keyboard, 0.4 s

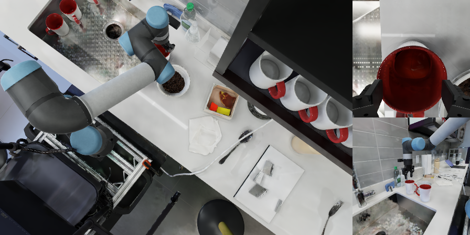R -64 1278 447, -1 100 0, 81 1 -59, 59. Camera 1433, 0 99 10, 100 0 0

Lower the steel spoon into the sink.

> a1 r20 s6 x39
